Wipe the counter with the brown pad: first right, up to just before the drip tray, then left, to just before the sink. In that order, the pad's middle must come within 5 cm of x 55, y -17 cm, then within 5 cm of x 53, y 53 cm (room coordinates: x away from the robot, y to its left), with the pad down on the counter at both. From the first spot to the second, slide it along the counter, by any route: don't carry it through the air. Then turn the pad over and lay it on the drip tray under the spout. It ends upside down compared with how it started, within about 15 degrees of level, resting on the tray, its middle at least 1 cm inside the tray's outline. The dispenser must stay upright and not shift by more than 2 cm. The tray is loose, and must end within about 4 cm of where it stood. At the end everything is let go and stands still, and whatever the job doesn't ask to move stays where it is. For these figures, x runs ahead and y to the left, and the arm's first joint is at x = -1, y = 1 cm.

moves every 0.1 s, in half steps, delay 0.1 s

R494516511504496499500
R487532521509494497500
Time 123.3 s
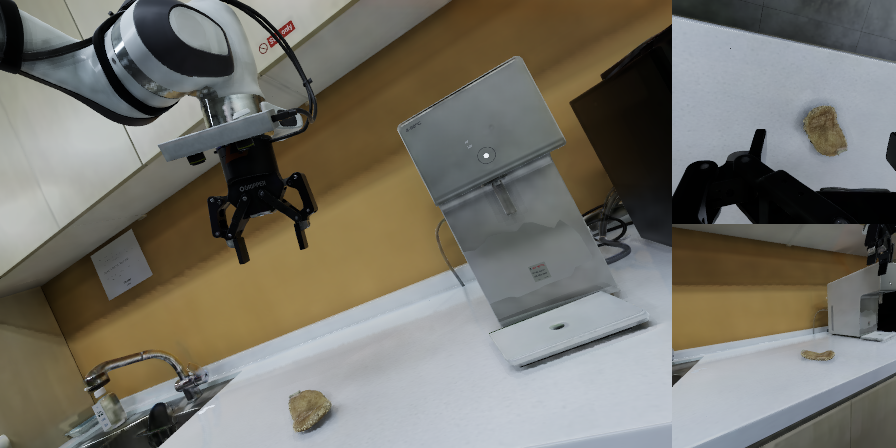C498 R475502365480598508404479517084e428425257

R478554538514490495500
R469570546517486495500
R468572547517484495500
R466574549519484493500
R468574550521484493500
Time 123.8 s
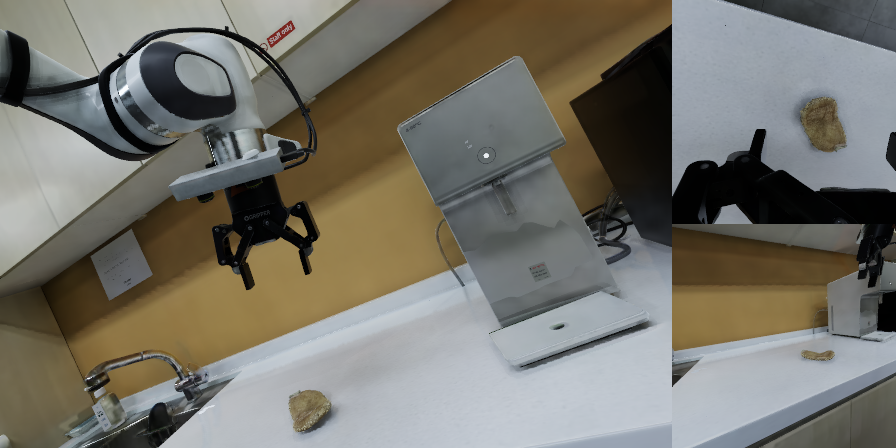C498 R471513373483598514402482509084e428424259

R468574550521482493500
R468574550521482493500
R466576551521482493500
R468576553521482493500
R468576553521482493500
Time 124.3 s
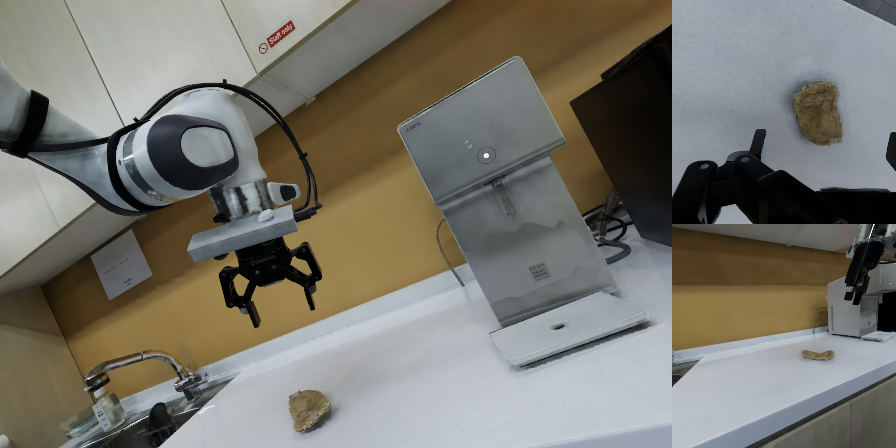C498 R464528382485596525401486498084e430424264

R469578554521482493500
R470576553520484492500
R472578554520484492500
R472578554520484492500
R475578555520482492500
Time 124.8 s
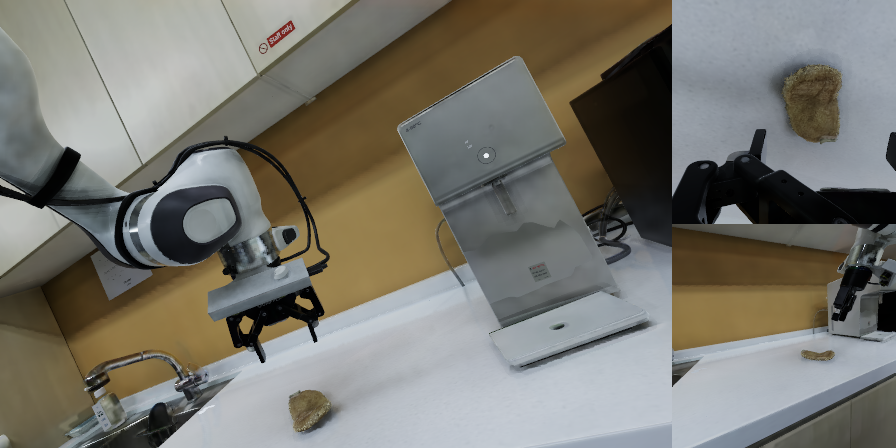C498 R457542392486593535401490487084e431425274

R477574552519484491500
R483566546516486490500
R489556541516488490500
R493542539514488492500
R498532538512490492500
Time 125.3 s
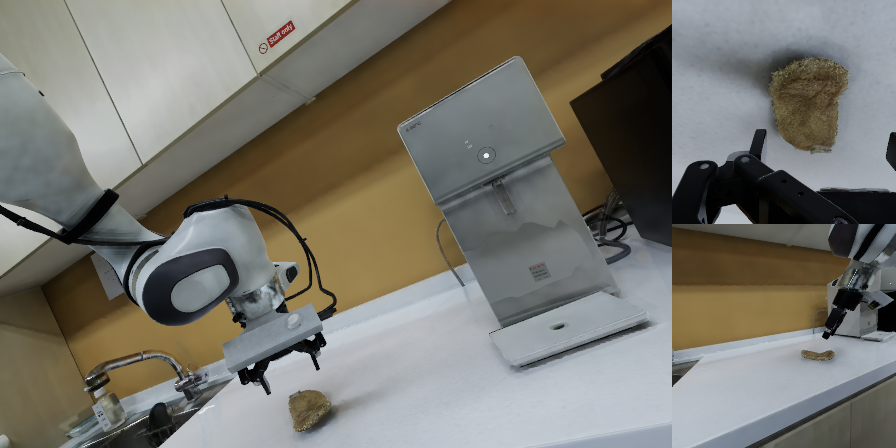C498 R452555398486589543403495478084e431427286

R499524537510492493500
R499518534509494495500
R499516528509494495500
R499514525506496494500
R499514525506496494500
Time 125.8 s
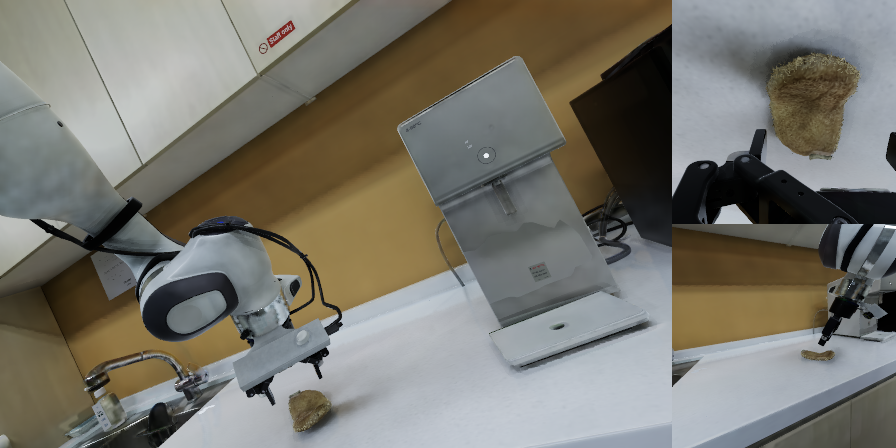C498 R451559401485588546403497474084e430429293

R499512525506496494500
R499510523506496494500
R504506518506496494500
R504502516504498496500
R505498514504498496500
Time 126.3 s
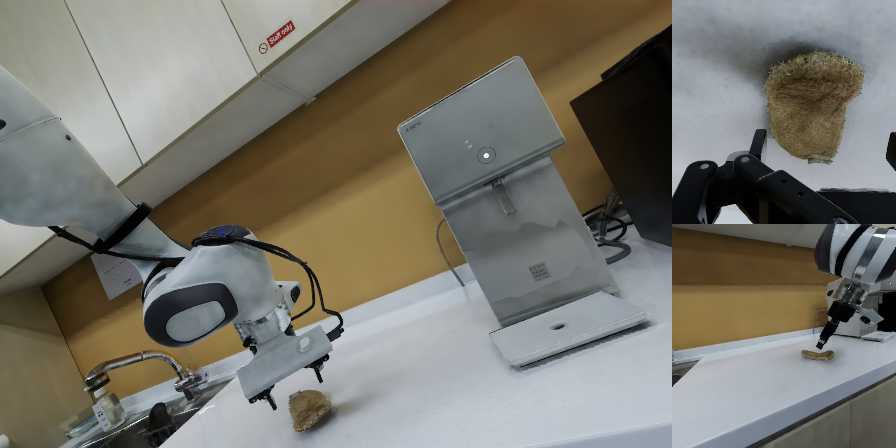C498 R450561403485587547404498473084e430430296

R505496511
R505496511
R504498510
R504500507
R503500503
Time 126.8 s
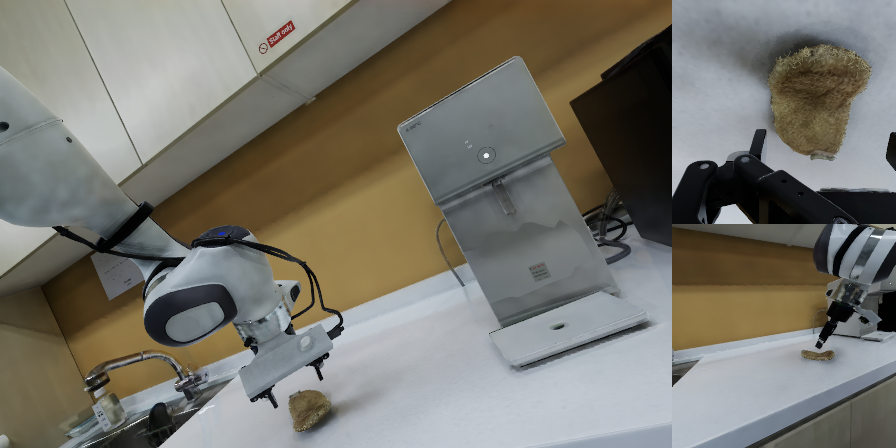C498 R450561404486587548404500472084e430430296

hold
hold
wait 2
R503516500
R506532500500502500500
R506542500
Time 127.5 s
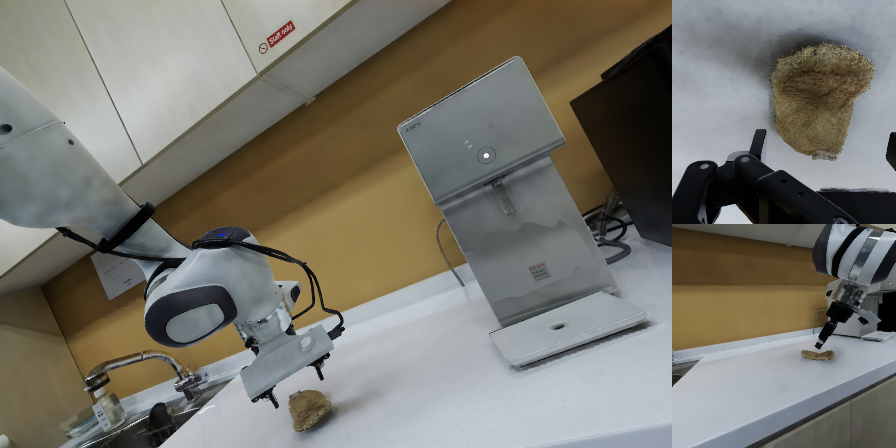C498 R451562404486586548404500472084e430431298

R507546502
R506544503
R506538506
R504526507
R503520506
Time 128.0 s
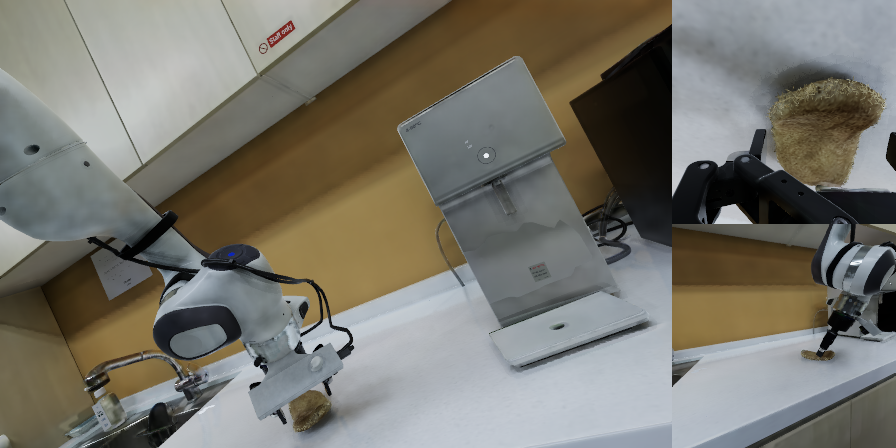C498 R451570404486587548404500473084e430433303

R503518506
R503514503
R503510503
R504506504
R504502504
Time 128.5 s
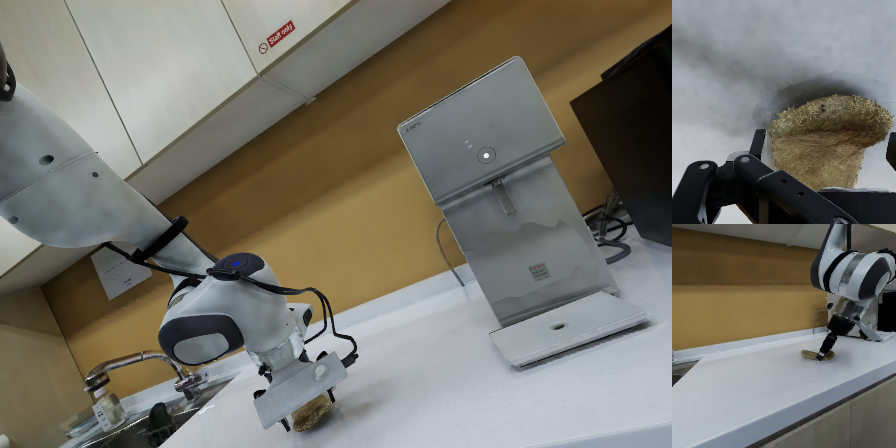C498 R451573404487587548404500473084e430434306

R503502503
hold
hold
R503500503500500500487
R503498503500502500487
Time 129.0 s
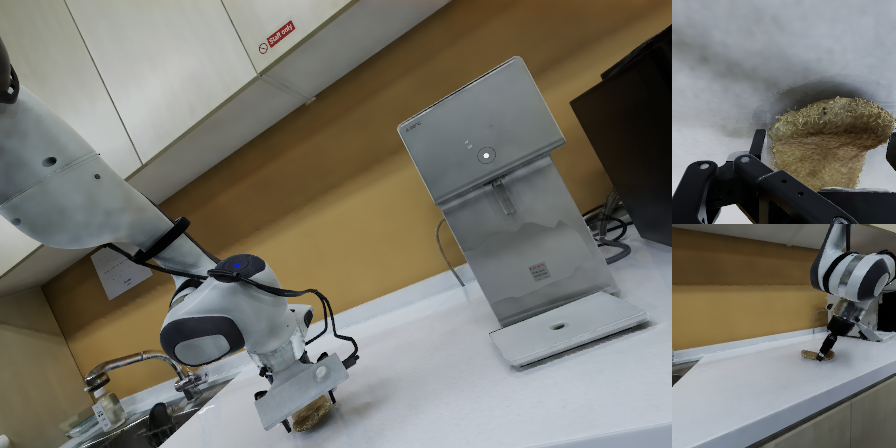C498 R451573404487587548404500473082e430435306

R501498501500500500476
R501498501500500500485
R500500500500500500460
R500500500500500500460
R500498497500500500460
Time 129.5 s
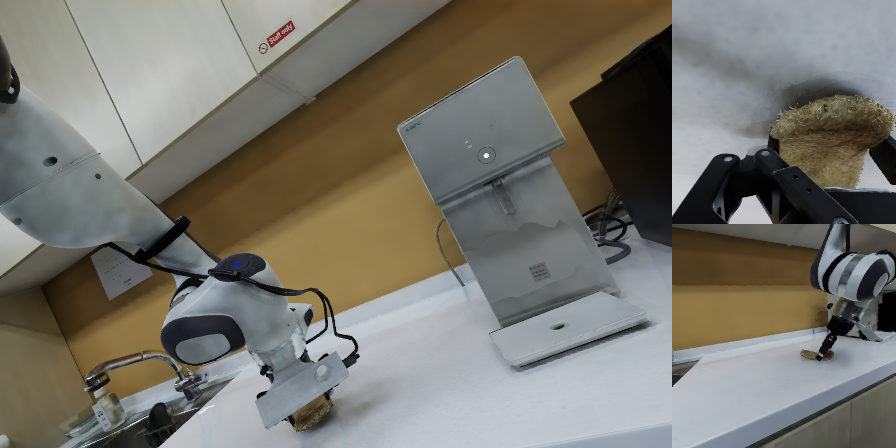C498 R451573405487587548404500473065e430435306

R500498497500500500460
R500494497497500500490
R500490497493500498490
R500488497489502497490
R499488496486502497490
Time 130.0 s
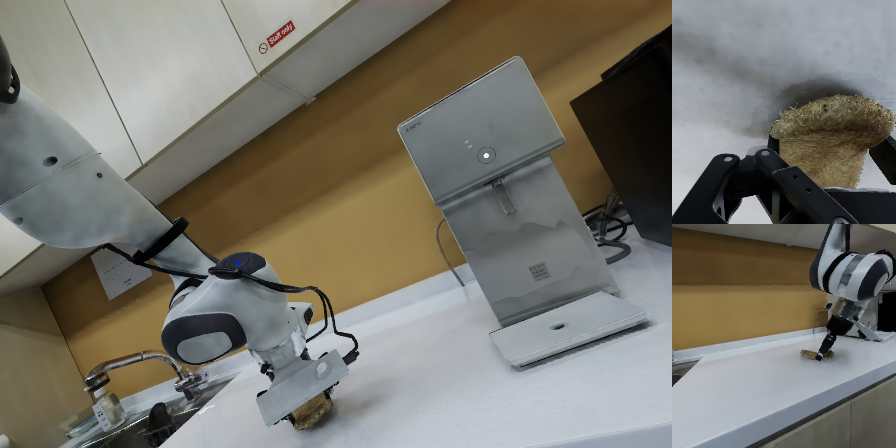C498 R452572405487588546404501472065e430435306

R496490493489504500490
R495494489493504501490
R495494486
R496496484
R496496484
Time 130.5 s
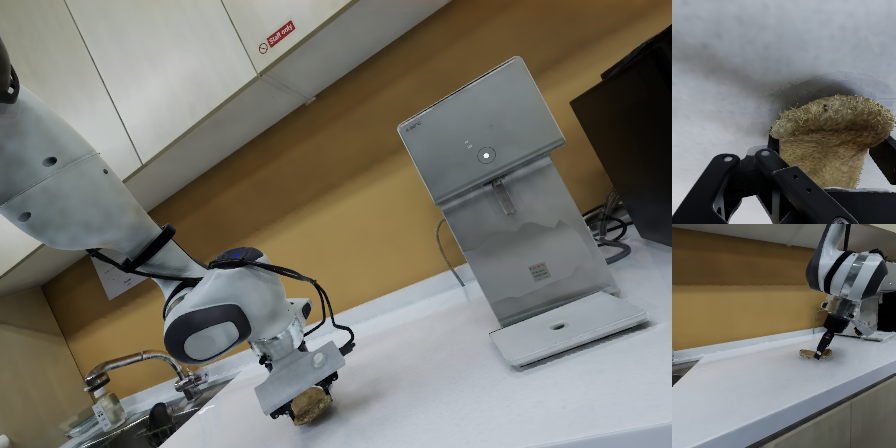C498 R452572406488589543404501472065e430435306

R495494486
R493494487
R495494491
R496494496
R499496499
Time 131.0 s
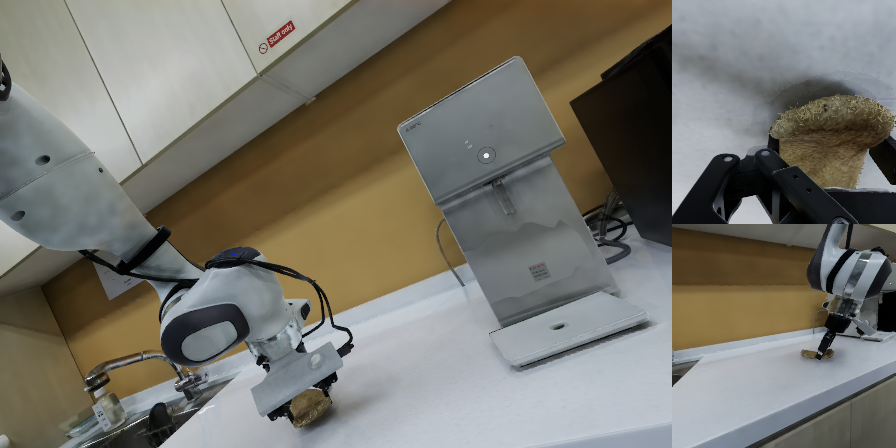C498 R452571404489590542404500474065e429434305

hold
hold
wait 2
R514500495497502500490
R533500488496506498490
R559502477490512498490
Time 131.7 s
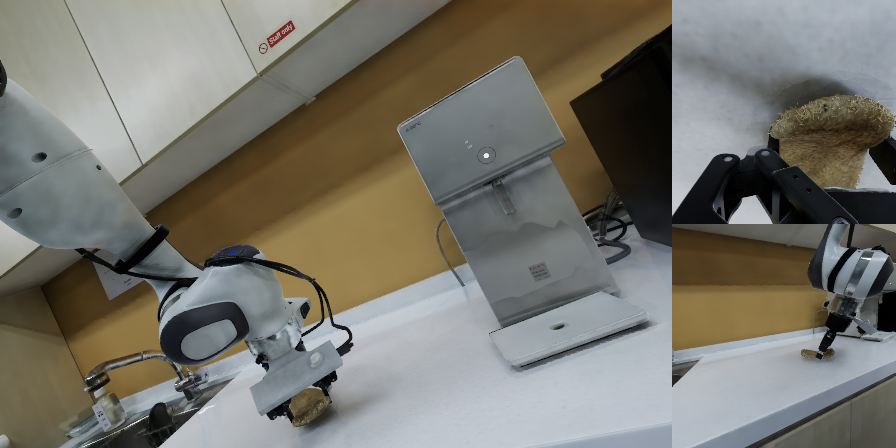C498 R453571404489590542403501474065e430434304

R574502468487516498490
R564500469490514498490
R567500466492514500490
R572504462493516501490
R580504460493518501490
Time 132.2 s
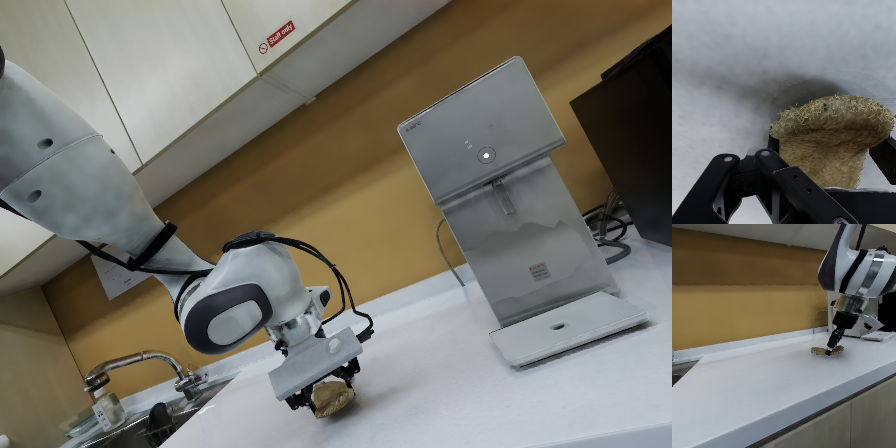C498 R467571398494593537401501483065e432433303

R562504469494514500490
R564504469497514500490
R569506468497516500490
R582506464499518501490
R564504472499512501490
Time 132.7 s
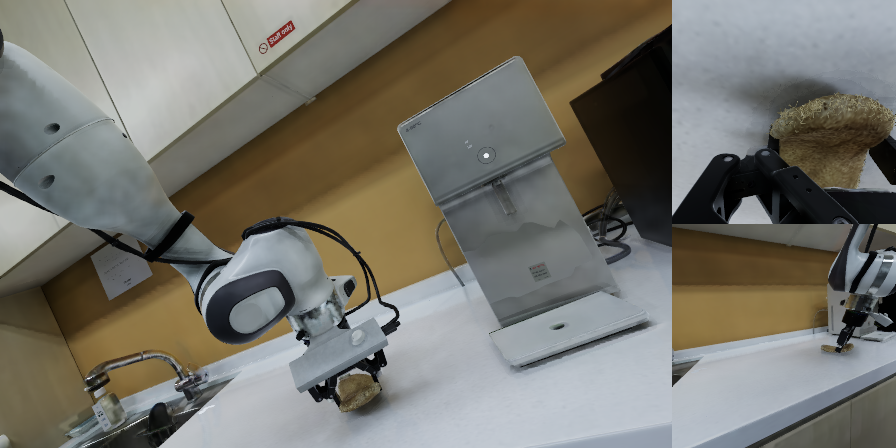C498 R480571393498594535400501493065e434433302

R569506471499514501490
R574504471500514500490
R586504468499516499490
R567506475500512500490
R571506476499512501490
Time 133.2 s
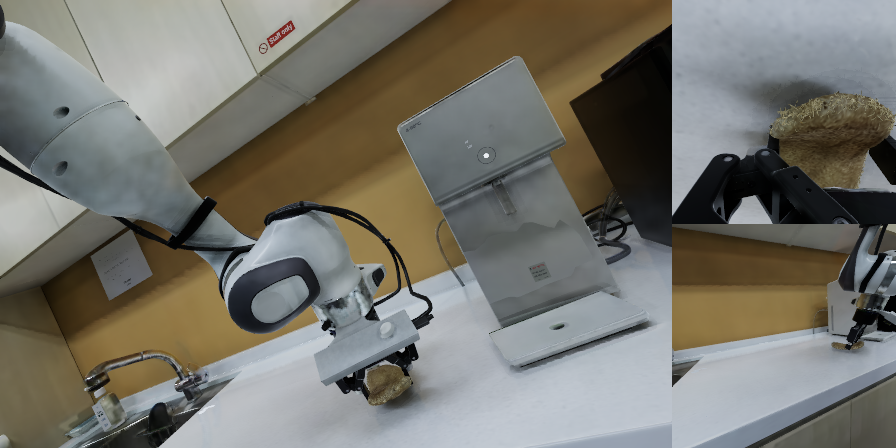C498 R493571386501594535400500503065e438433301

R576506478500512500490
R590506475499514499490
R572508486499510499490
R578510486499510499490
R584510487499512499490
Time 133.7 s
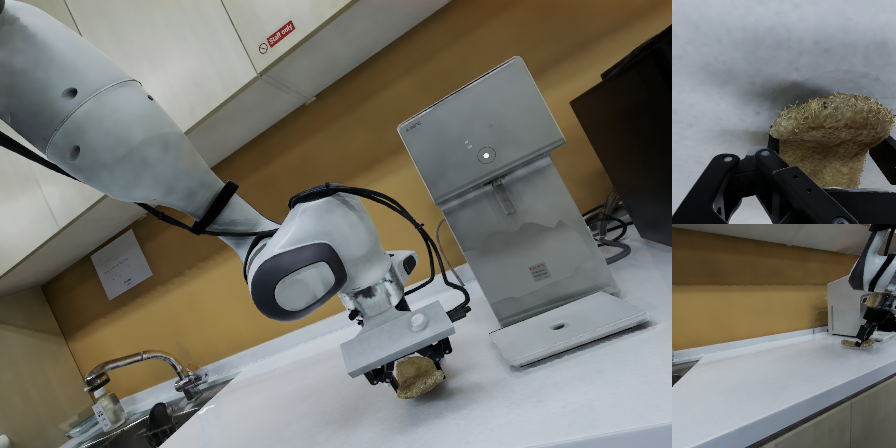C498 R504570380504594535401499512065e441433301

R577512488499510499490
R571512490499510499490
R564512495499508499490
R548512501
R538512505
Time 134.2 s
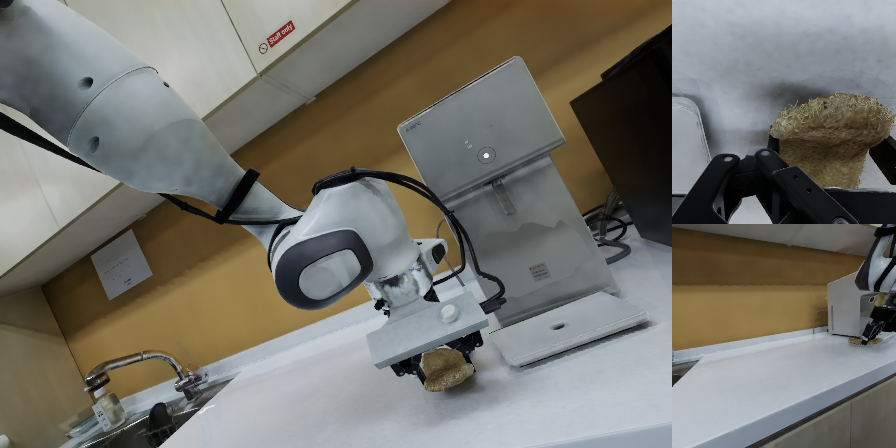C498 R514570375506594534402499519065e443434301

R524512511
R515510513
R499510520
R485510525499496499490
R458510534499494499490
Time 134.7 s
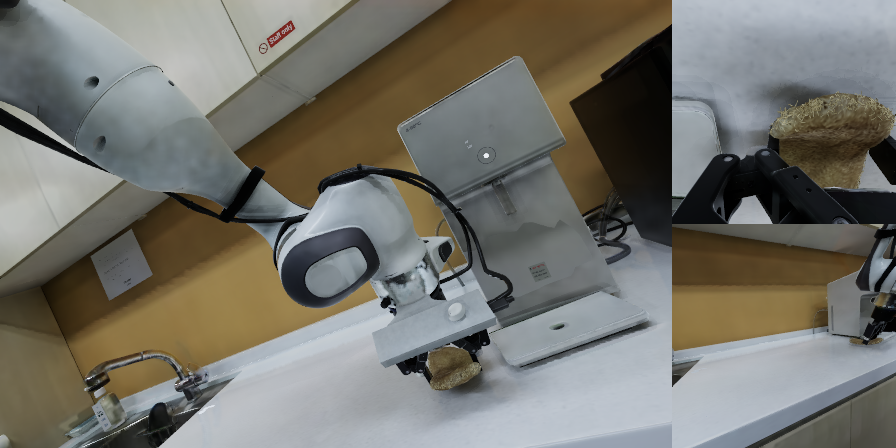C498 R515570376506594534402499519065e443434302

R434510541499492499490
R433508536497492497490
R424508533497492497490
R419506530499492496490
R411504532499492496490
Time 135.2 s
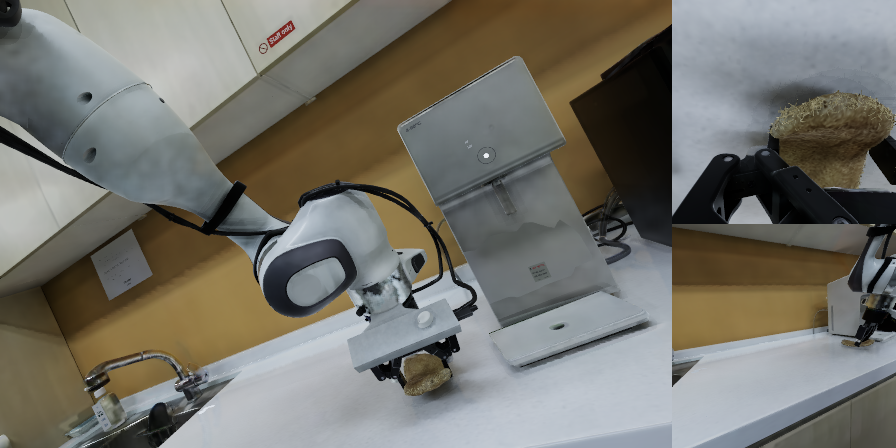C498 R503571383503594533401498514065e440434303

R430504522499494496490
R430504522499494496490
R426504524499492496490
R417504529499492496490
R434504524499494496490
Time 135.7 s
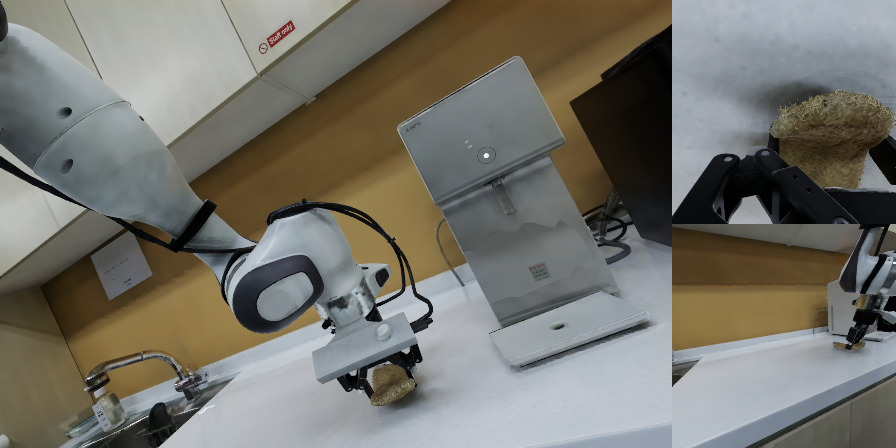C498 R488571388501595532400498509065e436433302

R430504525499494496490
R427504525500494494490
R417504529500492494490
R434504524500494494490
R430504525500494497490
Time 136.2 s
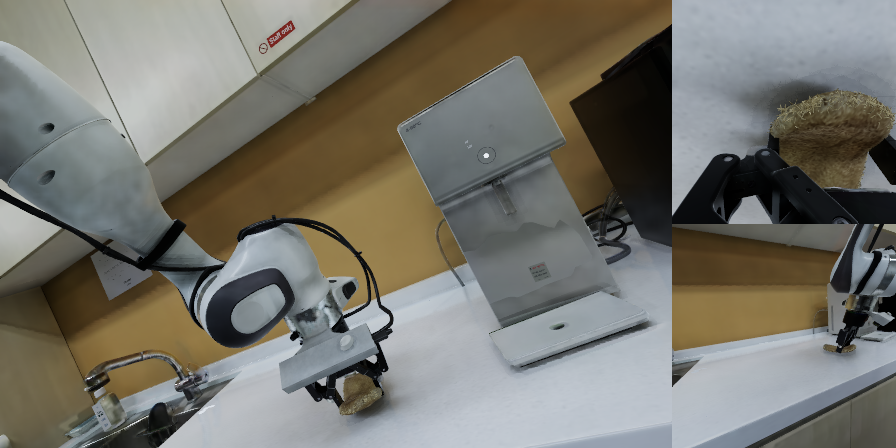C498 R474571393500595532400499504065e433432302

R427504528500492497490
R417502532502492496490
R434502527502494496490
R430504528502492496490
R429504529502492496490
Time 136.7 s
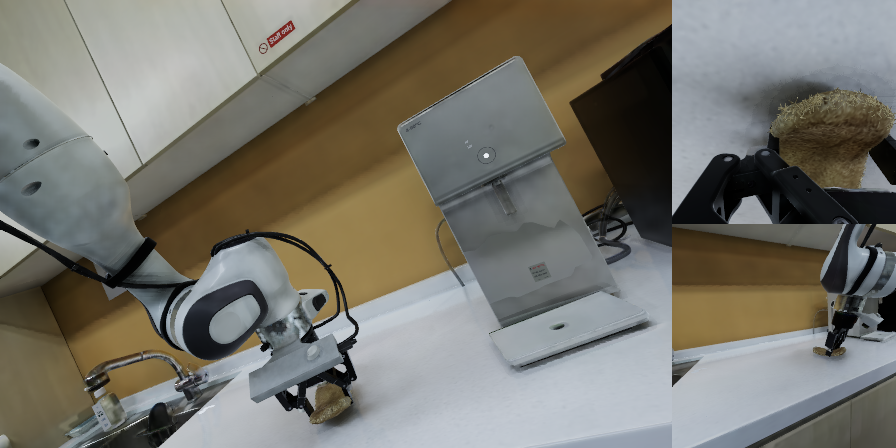C498 R460571397498595531400498499065e429432302

R421504533502490496490
R437504530502492496490
R433504534502492496490
R431504538502490496490
R421504545502488496490
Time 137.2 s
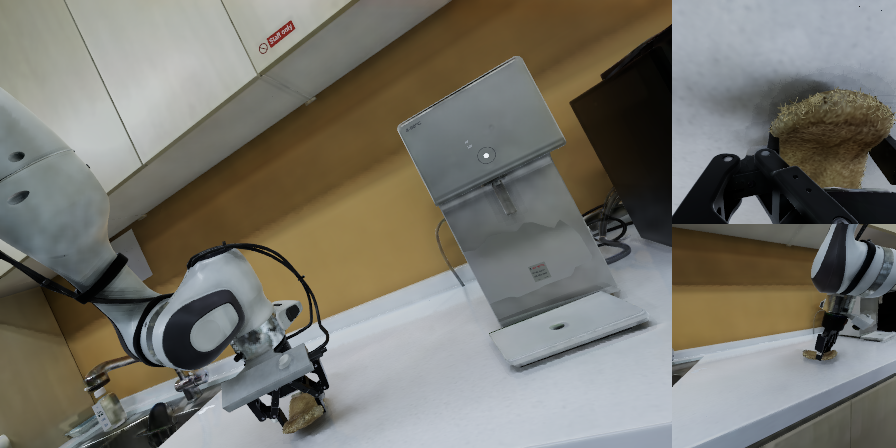C498 R447571401496595529400499492065e426433302

R437506541502492496490
R435508545503490497490
R432510548502488496490
R422510552502486496490
R437512546502490496490
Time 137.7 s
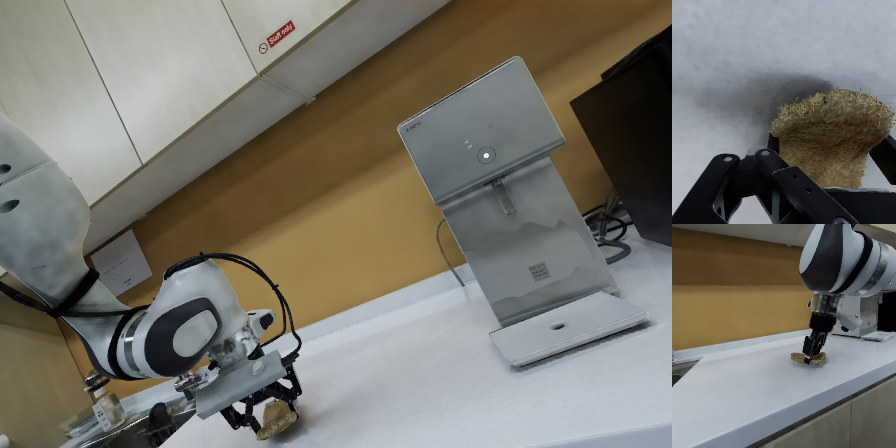C498 R433570405495595529401500484065e422433303

R431514546500488497490
R427514548500486497490
R417512552499484499490
R432512545500488500490
R428514546500488500490
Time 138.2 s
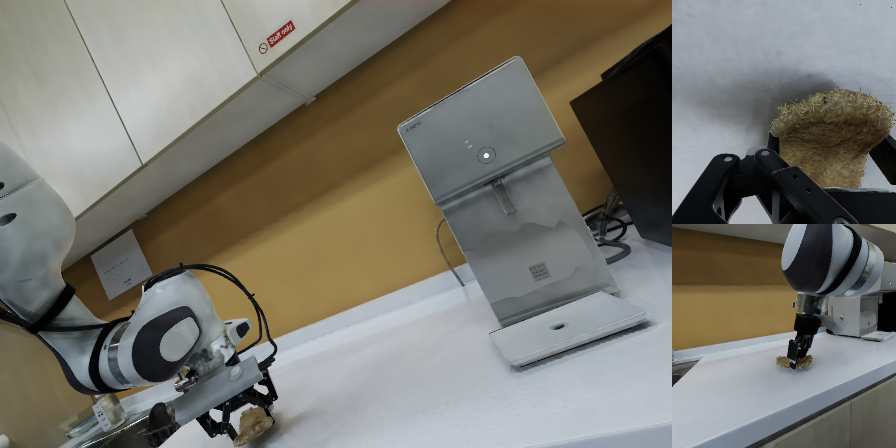C498 R419570410493595529403500475065e418435305

R425514546499486499490
R414514552499482499490
R428514546499486499490
R425516546500486500490
R421516548499486499490
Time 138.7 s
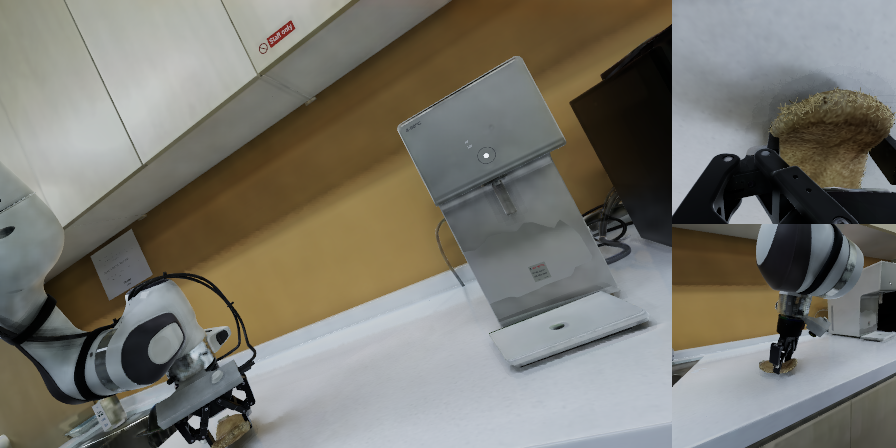C498 R406570415491595528406501466065e414437308

R410516550497484500490
R425516543497486500490
R422516546499486501490
R420518546499484499490
R410518550499482499490
